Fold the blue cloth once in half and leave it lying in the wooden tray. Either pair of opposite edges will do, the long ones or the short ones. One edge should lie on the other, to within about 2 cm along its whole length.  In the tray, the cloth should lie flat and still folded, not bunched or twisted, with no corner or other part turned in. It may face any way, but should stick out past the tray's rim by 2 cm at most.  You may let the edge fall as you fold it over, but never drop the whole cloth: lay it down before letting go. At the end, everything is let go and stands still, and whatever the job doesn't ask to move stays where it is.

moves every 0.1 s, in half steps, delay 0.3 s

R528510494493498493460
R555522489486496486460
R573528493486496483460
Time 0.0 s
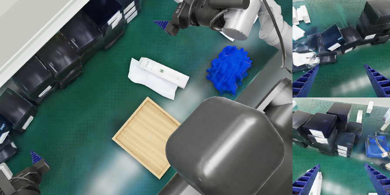C579 R513770374428559536545500590104e618741318 L408774259460561568585499552103e480757175

R547516498490498490460
R547518498490498490472
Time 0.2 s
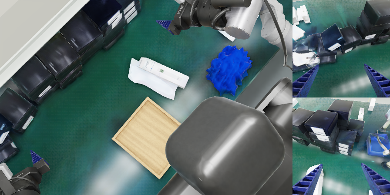C579 R516771372429562532543503590081e619739318 L408774259460561568585499552103e480757175

R558524492484496488487
R573532493483498483500
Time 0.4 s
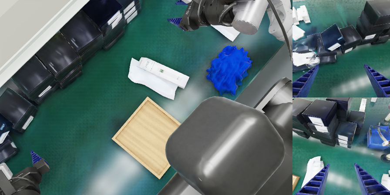C579 R522773371431567528542505591052e623736318 L408774259460561568585499552103e480757175

R547518498490498490500
R545520496489498492500
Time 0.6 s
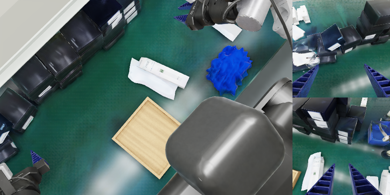C579 R527775370433571524540508591032e624734318 L408774259460561568585499552103e480757175

R558526492484498488500
R571532493481500485500
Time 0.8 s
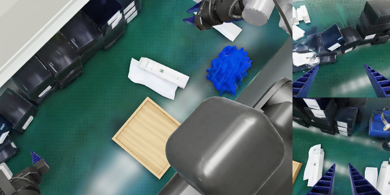C579 R533778369437575519540510591032e627731318 L408774259460561568585499552103e480757175

R568532490481498485500
R569534492480498486500
